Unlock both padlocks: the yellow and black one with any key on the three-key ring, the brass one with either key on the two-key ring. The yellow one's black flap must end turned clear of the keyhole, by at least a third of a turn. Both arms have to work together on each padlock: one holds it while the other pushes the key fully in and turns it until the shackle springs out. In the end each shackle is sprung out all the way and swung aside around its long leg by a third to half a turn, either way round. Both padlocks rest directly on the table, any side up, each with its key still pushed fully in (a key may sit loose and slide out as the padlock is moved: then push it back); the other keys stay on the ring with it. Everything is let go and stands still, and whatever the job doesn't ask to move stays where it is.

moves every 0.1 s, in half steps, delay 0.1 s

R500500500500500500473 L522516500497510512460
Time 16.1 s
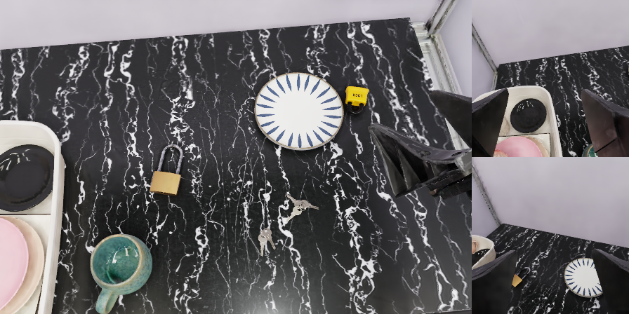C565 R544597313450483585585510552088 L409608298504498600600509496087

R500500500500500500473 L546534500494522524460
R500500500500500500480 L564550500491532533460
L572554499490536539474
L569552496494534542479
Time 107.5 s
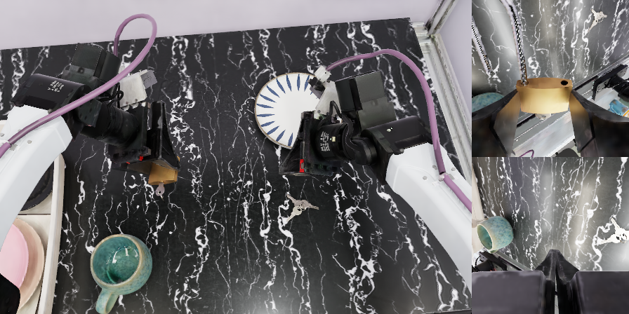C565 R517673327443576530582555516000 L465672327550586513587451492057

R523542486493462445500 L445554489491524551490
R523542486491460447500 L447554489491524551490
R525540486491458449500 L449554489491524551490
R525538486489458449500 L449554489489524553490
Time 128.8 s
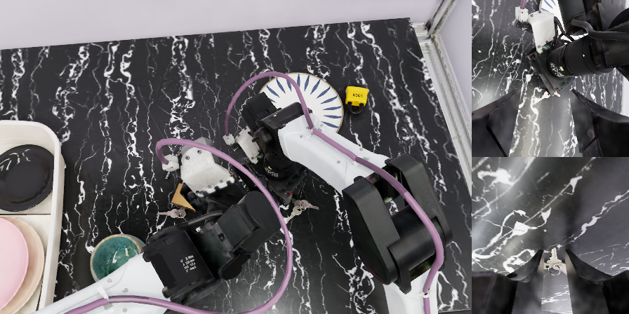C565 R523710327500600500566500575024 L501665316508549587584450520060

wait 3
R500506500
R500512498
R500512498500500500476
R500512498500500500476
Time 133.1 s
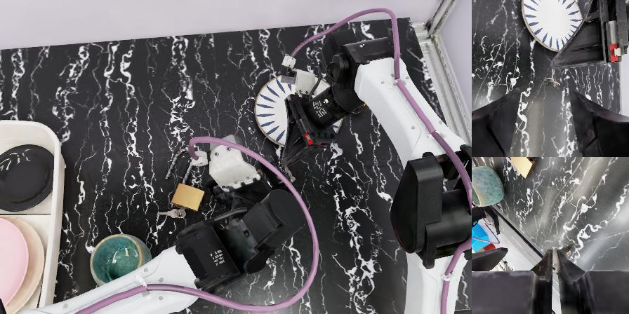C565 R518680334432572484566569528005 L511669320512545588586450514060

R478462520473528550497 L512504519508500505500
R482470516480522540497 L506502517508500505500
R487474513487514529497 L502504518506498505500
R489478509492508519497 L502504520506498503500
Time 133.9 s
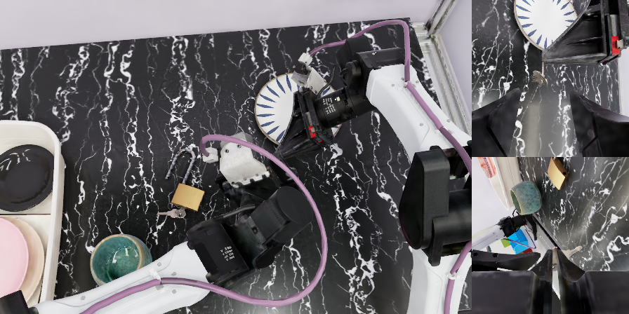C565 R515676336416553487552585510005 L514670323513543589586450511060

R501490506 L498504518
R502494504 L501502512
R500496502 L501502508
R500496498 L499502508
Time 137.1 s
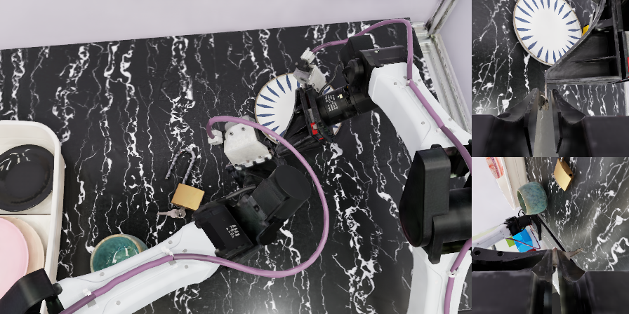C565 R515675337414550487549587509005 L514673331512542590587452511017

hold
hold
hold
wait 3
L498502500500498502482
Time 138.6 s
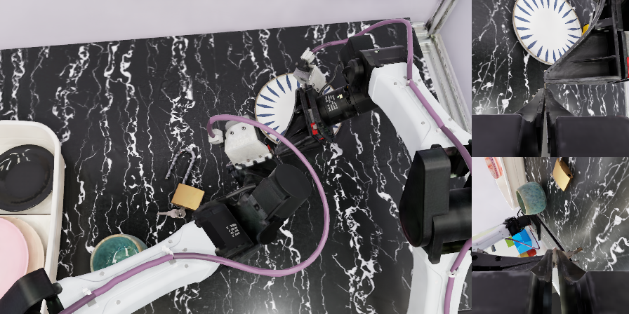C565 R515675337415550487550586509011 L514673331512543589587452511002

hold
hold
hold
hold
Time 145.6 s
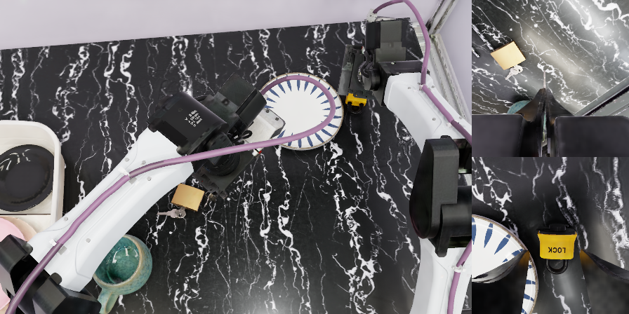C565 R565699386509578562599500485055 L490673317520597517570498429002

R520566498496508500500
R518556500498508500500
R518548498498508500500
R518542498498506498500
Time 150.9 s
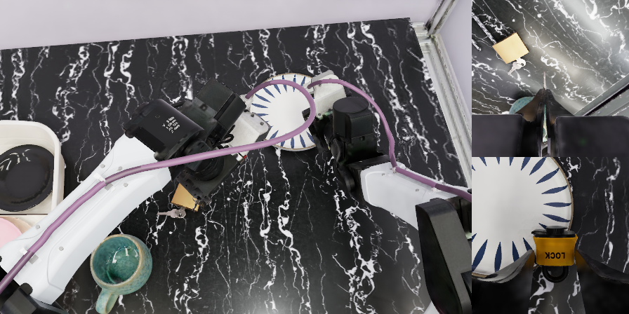C565 R545695363491552585588464531047 L485673315522596517569497428002

R442442471546458476490 L488482481501508492498
R443444469544458478490 L488484481501508492498
R443442469546458478490 L488484481501508492498
R441442466546458478490 L486484481501508492498
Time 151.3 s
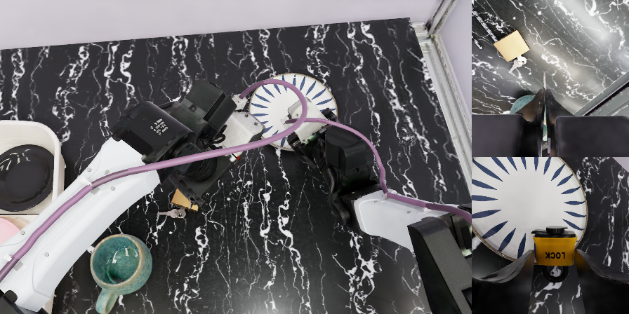C565 R537693357479541589575449542047 L483671314525595517568496427002

R439444464546458478490 L486482483501508490498
R439444462544456478490 L486484481501508490498
R439444460544458478490 L488484479501508492498
R440444458544456478490 L488484479501508492498
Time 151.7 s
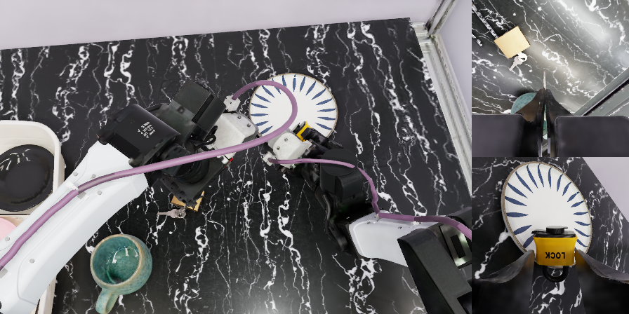C565 R529691351464532588559435548047 L481670313527595518567495426002

R438446456544456480490 L490486481501510492498
R438448454544456480490 L488488479501510492498
R440450452544456480490 L486486481501510492498
R438450450544456478490 L486486479501508490498
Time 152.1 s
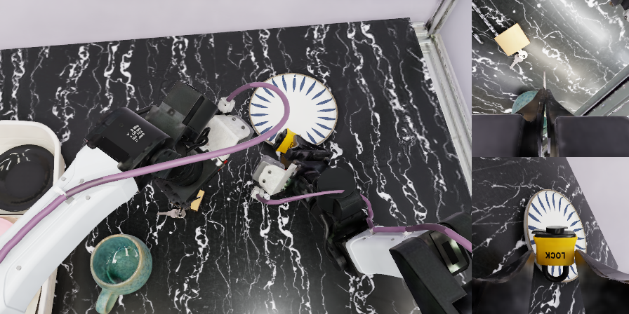C565 R520688344449524583541422548047 L479669312529594518565494425002

R440454450542456478490 L488486479501508490498
R439456448542456478490 L488486479501508490498
R441458446540456480490 L490488481501510490498
R441458444540456480490 L492488481501510490498
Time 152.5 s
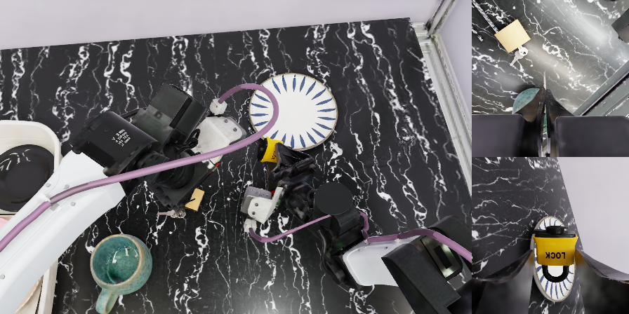C565 R511685338435519573521412542047 L477668311531593518564493424002

R441460442540456478490 L492490481501510492498
R441460442540456478490 L494490481501510492498
R441466440540454478490 L494492481501510492498
R443472438538454477490 L492492481501510490498
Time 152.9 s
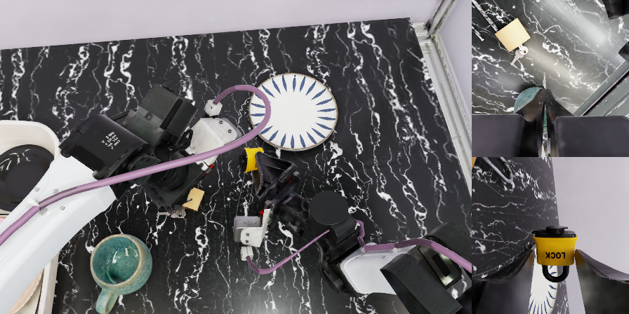C565 R503681331423516561504404529047 L476667310533592518563493422002

R444480437534456475490 L492492481501510490498
R447486439530458475490 L494492483501508490498
R460492450524466480490 L497492484501508492498
R468496459520472482490 L501494486501508492498
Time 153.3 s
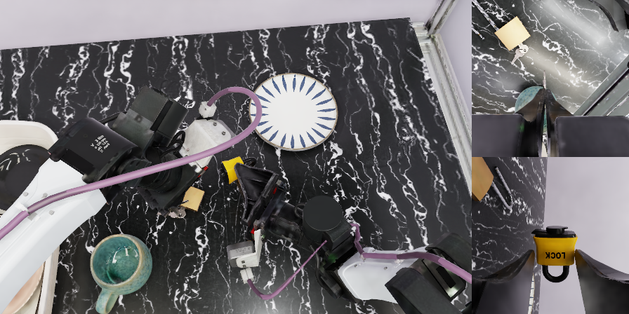C565 R495677323413516547489401513047 L474666310536592518561492421002

R471498467516476483490 L503498486501508494498
R473496469513478485490 L503498488501508494498
R472488473513478489490 L503498488501506494498
R476488478513482491490 L503498488499506494498
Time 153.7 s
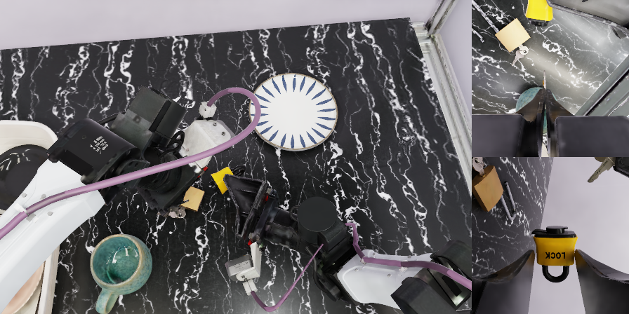C565 R491678319410520539480402504047 L474667310537591519560492421002

R481492484509486495490 L503498486499506494498
R487496487504490496490 L505500488499506494498
R491494491502492498490 L509500491499506494498
R493492493 L511504493498506496498
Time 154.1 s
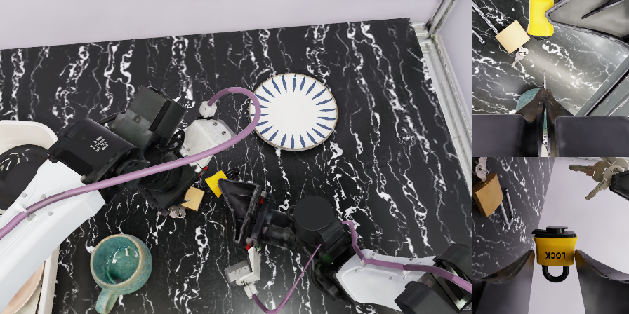C565 R489678317409521535477403499047 L475666310537591519560492420002

R494490495 L514504495498506496498
R494488495 L513506493498506496498
R494488495 L513504495498506496498
R496494498 L511506495498504496498
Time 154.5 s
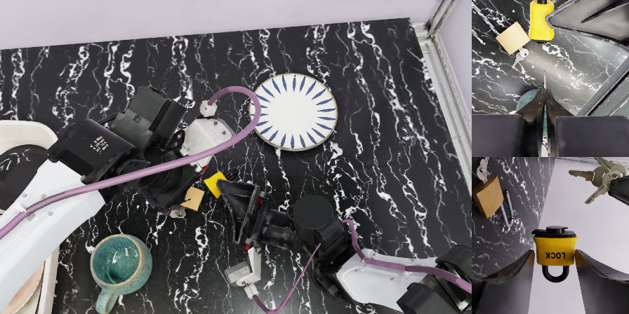C565 R489677316408521534477403499047 L475666310538591519560492420002

L509506495498504496498
L509506495496504496498
L507506493496504498498
L507506493496504498498
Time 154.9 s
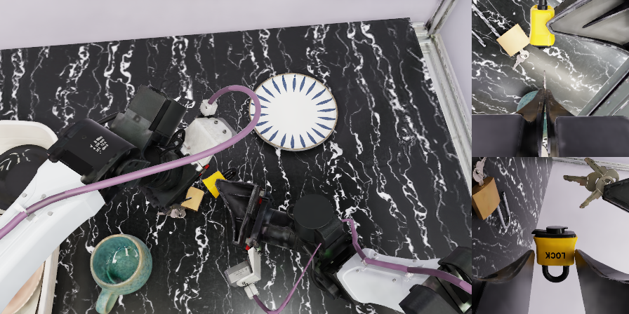C565 R488676316408521533477403498047 L476666311539590520560492420002

L505506492
L503506494
L500508496
L500508496
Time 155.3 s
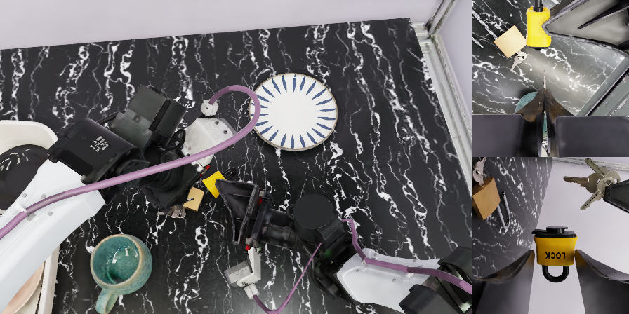C565 R488676316408521533477403498047 L476666310540590518559490420002

L498506498
L498504498
hold
hold
hold
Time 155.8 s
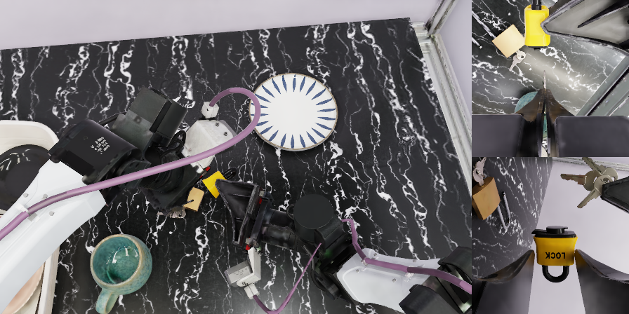C565 R488676316408521533477403498047 L476667310540590518559490420002

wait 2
L503500506
L505500514
L505500514
L506494519
L508484523
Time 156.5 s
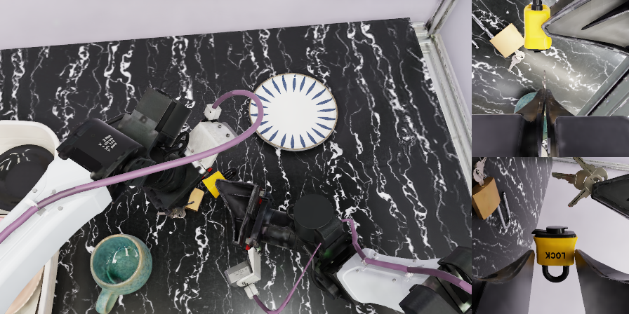C565 R488676316408521533477403498047 L476670310538591515558489420002

L508478525506498497498
L508480525504498496498
L508482523
L506482521
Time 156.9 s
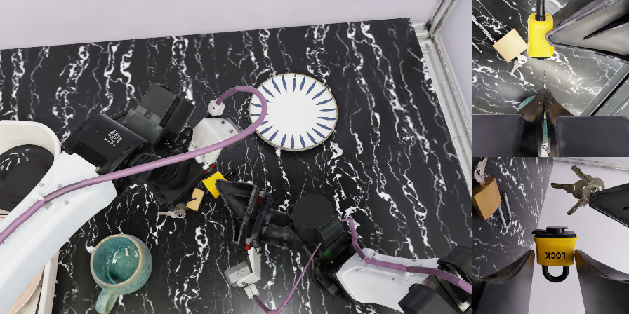C565 R488677316408521533477403498047 L478670312539591516558489419002

L505482514
L499482506
L500482504
L498482504
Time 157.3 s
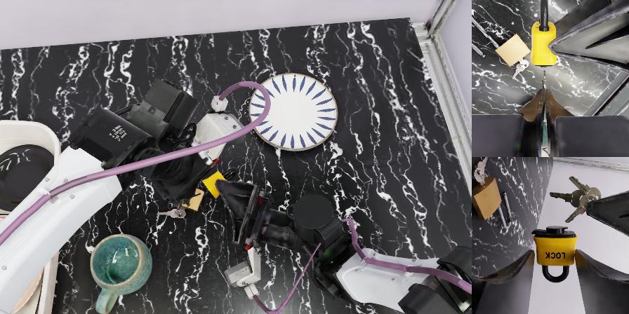C565 R488677316408521533477403498047 L479670314539591517558490419002

L498482504
L498484504
L498492502
L496498500
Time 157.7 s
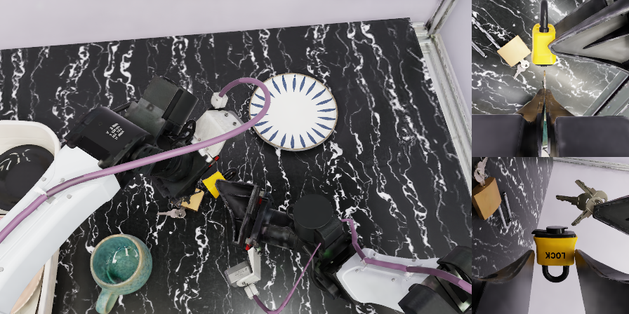C565 R488677316408521533477403498047 L479668315540590517558490419002

hold
hold
hold
hold
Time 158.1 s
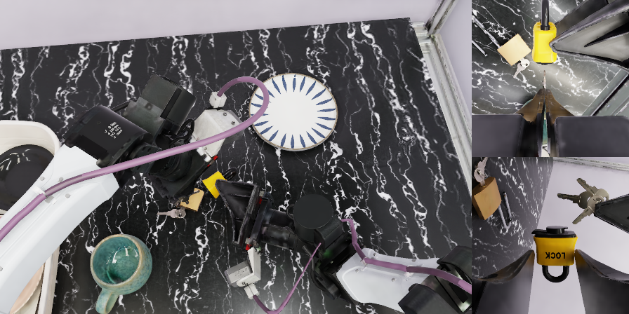C565 R488677316408521533477403498047 L479668314540590517558490419002

R498498496 L502500498
R495498493 L504500498
R493500491500498500490 L506500497502502500498
R495498491 L507500495
R496498496 L506500497
R498498496 L504500498
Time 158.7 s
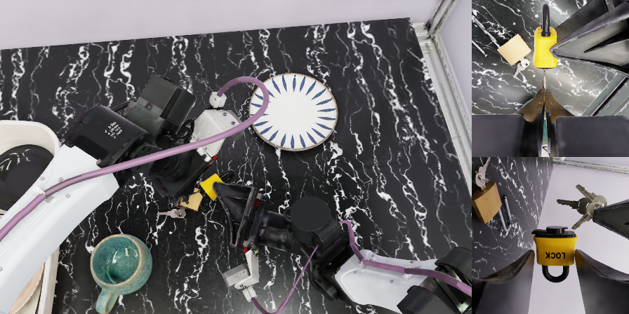C565 R487677315408521532477403498047 L479668314540590517558490419002

L504504498
L506510499
L506516499
L508522499
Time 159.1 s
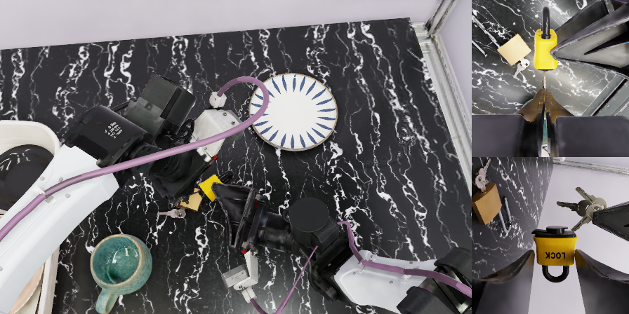C565 R487677315408521532477403498047 L479668314540590517558490419002

L506520497
L506514499
L506510499
L506508497
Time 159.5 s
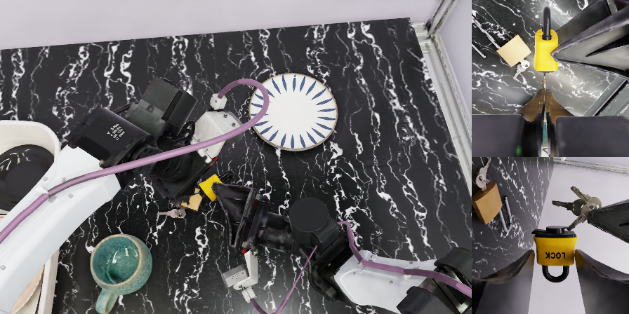C565 R487677315408522532477403498047 L479669315540590517558490419002

L506510497
L506508497
R500496498 L505508494
R500494498 L504504496
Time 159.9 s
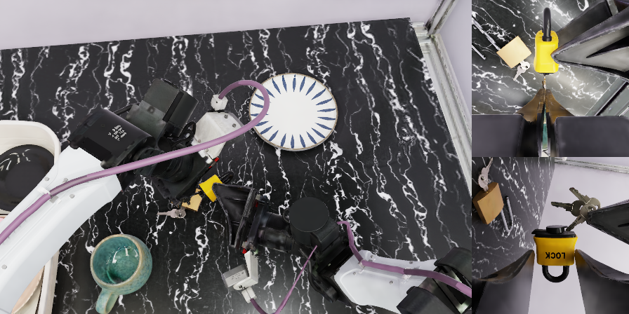C565 R487677315408522532476403498047 L479670315540590517558490419002

R500494498
R500494500 L500494500
R500494498 L500494502
R500494498 L500494502
R500494500 L500494502
R500494500 L500494502
R498494500 L498494502
R498494498 L498494502
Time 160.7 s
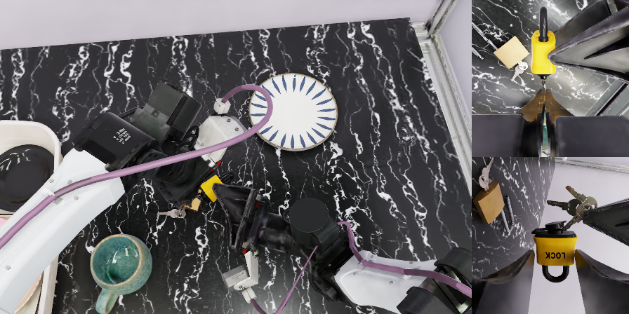C565 R487677315408522532476403499047 L480671314539590517558490419002

R498494498 L500496502
hold
hold
hold
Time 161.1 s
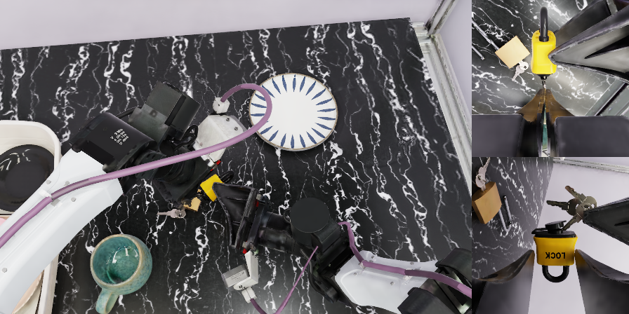C565 R487677315408521532477403498047 L480670314540590518558490419002

hold
R504500504 L498502504
R507500509500500500490 L495504506
R509500511 L493508507500498500498
R509500511500502500490 L493510507
R509502511 L493516507
R509504511 L494520503
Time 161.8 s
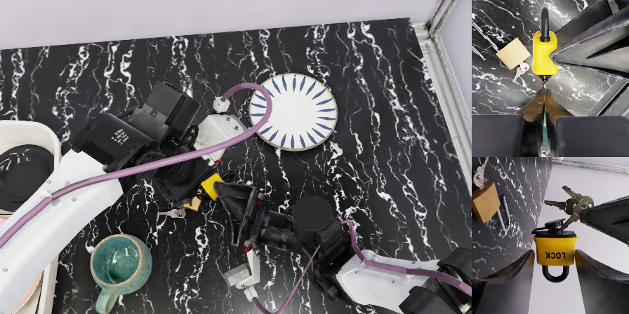C565 R488676315407520532478403497047 L480670314540590518558491419002

R509508511 L496520504498504496498
R509508511 L497520506499510492498
R507510509 L492522499505508484498
R505508509 L489524493510508475498
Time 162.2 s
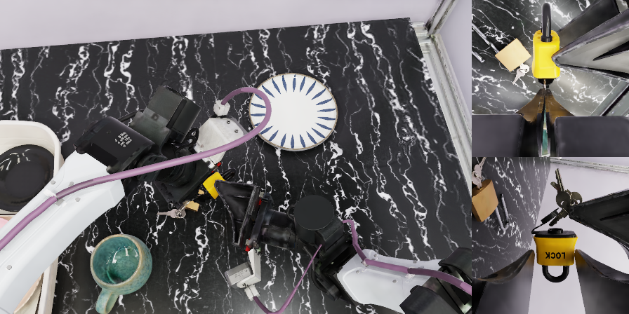C565 R488676316407520532478402497047 L479674315541590518557490419002

R503508506 L491528491519504468498
R503508506 L498520498526504462498
R503508506 L509518509530504459498
R503508506 L517518516530502457498
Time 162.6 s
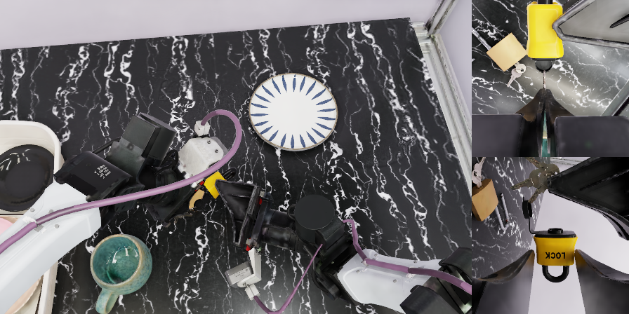C565 R488676316407520532478402497047 L475680310549584523557489418002

R503508506 L524520522530502457498
R503508506 L530516525530502457498
R502508504 L530502527523502464498
R502508504 L530492527523502464498
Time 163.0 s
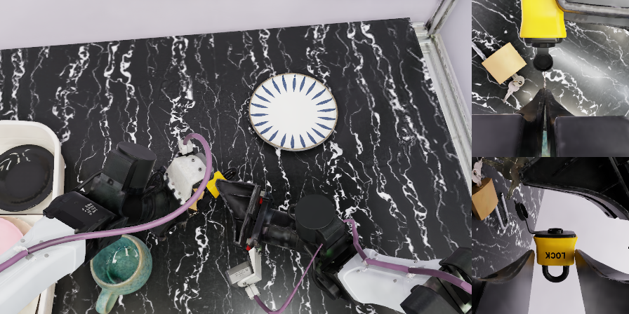C565 R488676316407520532478402497047 L476687310561573532555490417002

R500508504 L530486527523500466498
R500508502 L524494520521500468498
R500508502 L519492516514502475498
R500506502 L520488520516502475498
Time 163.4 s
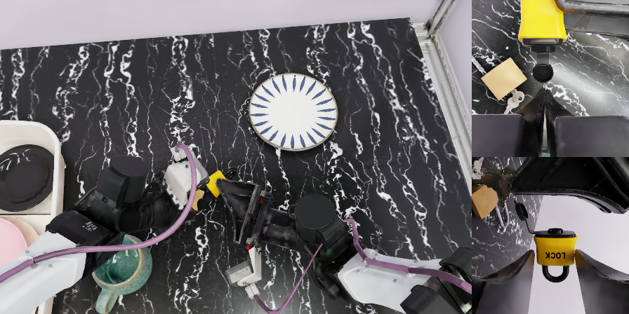C565 R489676316408520533478402497047 L478689312568562538555491417002

R498506500 L520488520517502473498
R498504500 L515498513514500477498
L515498511512502477498
L515496513512502477498
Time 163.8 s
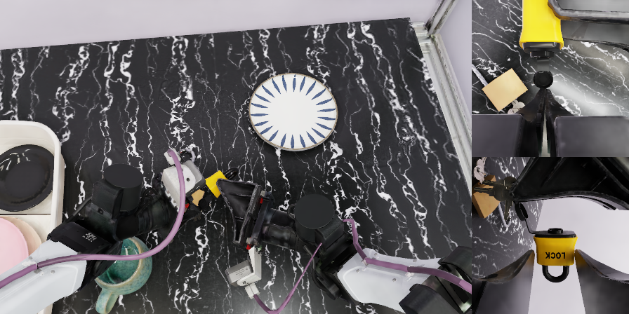C565 R489677317408521533477403498047 L480689313573553543555491417002

L513494513510502481498
L513494511507504485498
R498502496 L511494509505504488498
R498502496 L511494509505504490498
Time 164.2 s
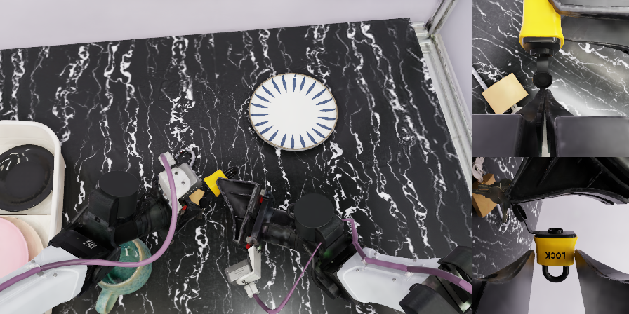C565 R489676317408521534477403498047 L480689314575548546556491418002

R498502496 L509494507505506492498
R498502496 L509494507505506492498
R498502496 L509492507505506494498
R498502496 L507490507505504494498
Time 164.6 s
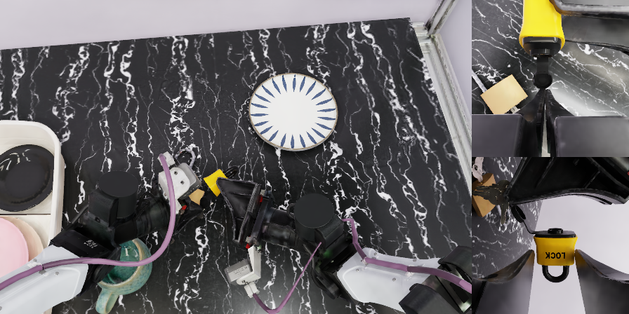C565 R489676317408521534477403498047 L481690314576547545555490417002

R498502496 L505490507504502496498
R498502496 L506490505
R498502496 L504490504
R498504496 L504492502
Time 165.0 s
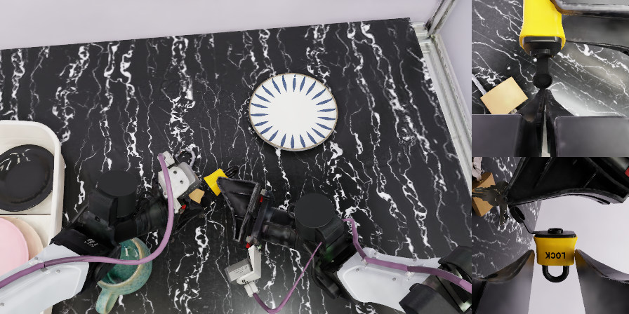C565 R489676317408520534477403497047 L481690314577546545554490417002

R498504496 L502492502
R498504496 L502494502
R500504496 L502494502
R500504496 L502494502
R500504496 L502494502
R500504496 L500494504
R500504496 L500494504
R500504496 L500494504
R500504496 L502496502
R500504496 L502496502
R500504496 L502496502
R500504496 L502496502
R500504496 L502496502
R500504496 L494496497
R500504498 L485498493
R500504498 L477500486
R500504498 L472502479
R504508498498496504490 L472482477502496502498
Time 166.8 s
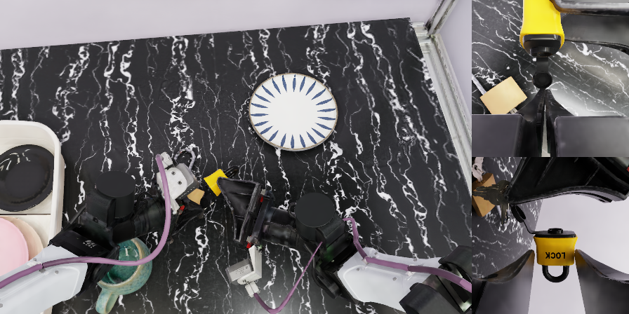C565 R489676317408521533477403498047 L481689314578545544553489416002

R510510501497494510490 L478472478500492504498
R512512499497490512490 L482468478499488508498
R507512495497488514490 L488478483495486510498
R504494500503490514490 L490504483487486515498
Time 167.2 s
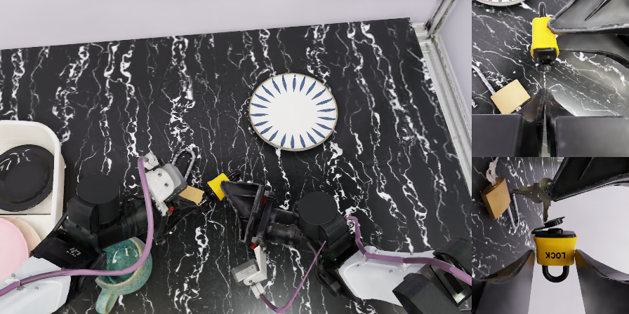C565 R490681316407523529477403503047 L479680313579538548554494416002

R503474506508494517490 L491520485482486516498
R505468514512498517490 L489528487478486518498
R505470513512498517490 L489524487480486516498
R505474513513500515490 L489522487480486516498
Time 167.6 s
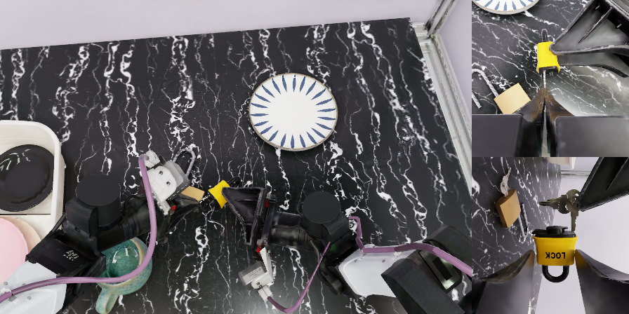C565 R491683314405521523480402507047 L480676313577539551557495418002

R505474513513500515490 L491520487483488514498
R505474513513500513490 L489520487485488515498
R506470519515506511490 L483532484483490514498
R510468525515510509490 L480544482480490516498
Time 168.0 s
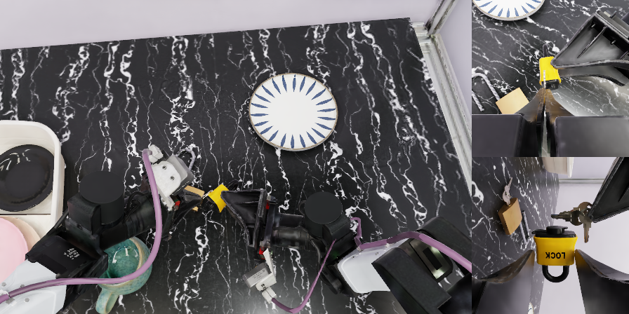C565 R490684313403518517483402508047 L482672314576538553558495419002

R510468527515512509490 L480548482480492516498
R510470527515512507490 L480546482480492516498
R510472525515512507490 L480546482480492516498
R508478521514510505490 L482544482481492514498
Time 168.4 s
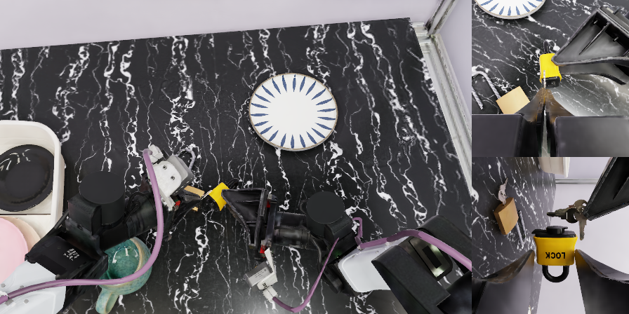C565 R491683313403516518485401506047 L481673313575540553559495420002

R504482516512508505490 L484538482483494512498
R501484510510504505490 L487532485485498509498
R499488506506502503490 L491524487489500507498
R500496502 L495514491494500503498
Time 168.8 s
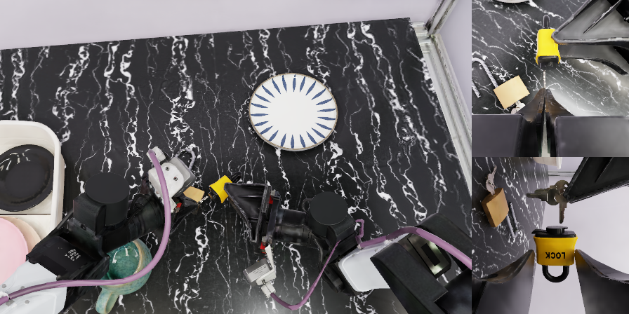C565 R491680316403513523487401502047 L479677312571546553562493422002

L498508496
hold
hold
hold
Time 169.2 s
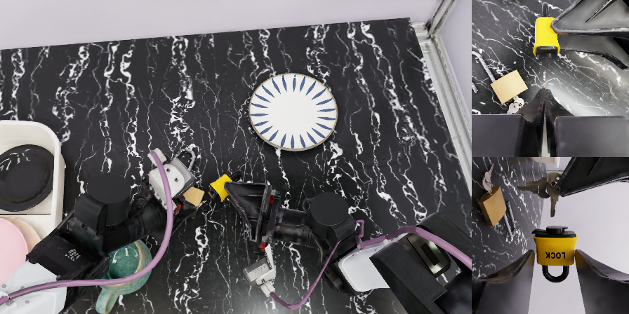C565 R491680316403512523488401501047 L479679311571549552562492422002

hold
hold
hold
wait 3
R498496500
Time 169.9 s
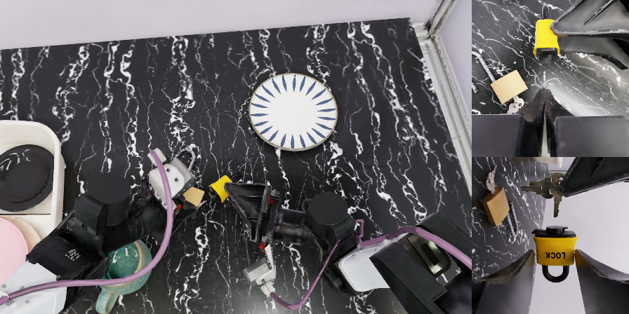C565 R492681316404514523487401503047 L479678311571548552562492422002

R498494500
R498494500
R498494500
R498494500
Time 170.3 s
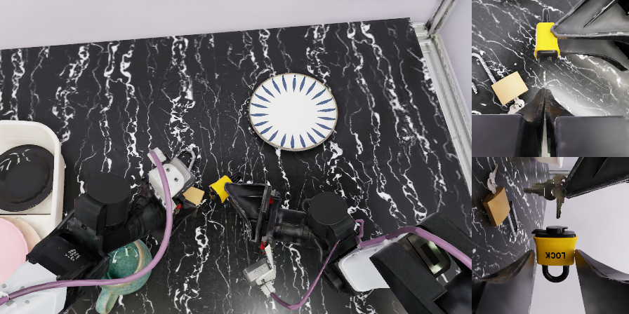C565 R492681316404514523487401503047 L479678311571548552562493422002

R498494500
R497480494506502499490 L497486494493504513498
R493468487508504497490 L495468489486508525498
R490458481511508493490 L493450485479510536498
R488462477511510491490 L488442481476512544498
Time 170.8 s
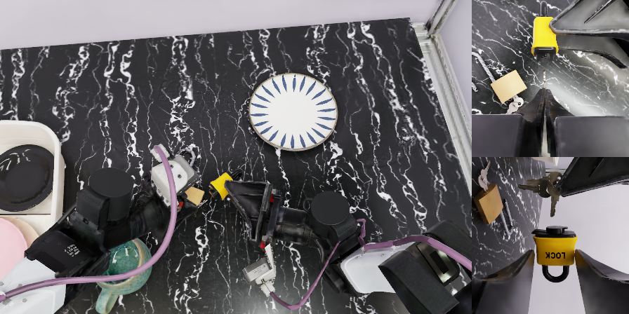C565 R491676316404512525487401499047 L480674311570551549561493421002

R490478475507510487490 L477464468471510552498
R489494471503508484490 L471478461467510557498
R487500469502508482490 L470480457467510557498
R487496469504508482490 L468472457469512557498
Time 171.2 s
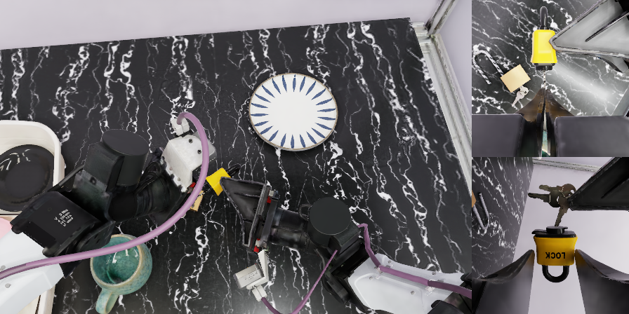C565 R490667314406511531485402491047 L481663311561568541559496419002

R487496471503508484490 L473466461473510554498
R488494475503506484490 L479462468475510552498
R489508485499504486490 L478476476482508539498
R491518491495502487490 L478490482490506525498
